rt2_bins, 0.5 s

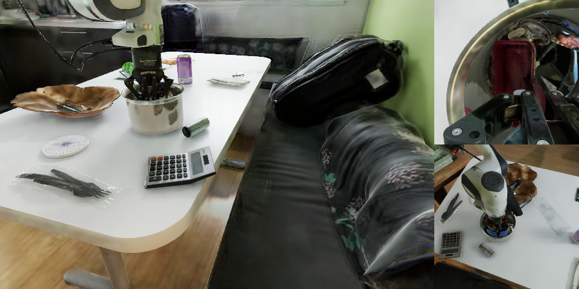R 665 64 57, -5 3 -100, 88 -47 -6, 10. Camera 272 -516 323, 66 56 -50, 64 -76 0

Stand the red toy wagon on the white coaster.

0 128 128 128 127 129 128 255
